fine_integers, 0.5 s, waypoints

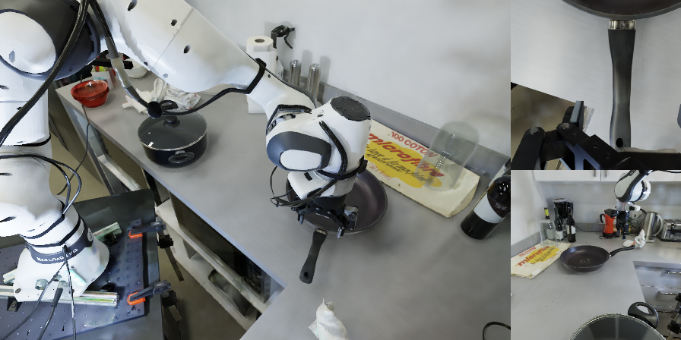R 596 -159 158, -1 0 -100, 75 -66 0, 88. Camera 322 -529 779, 21 69 -70, 96 -29 0
59598,-15909,15789,-28615,-12953,87,8840

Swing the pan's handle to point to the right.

59724,-15989,9763,-28576,-12982,62,7656
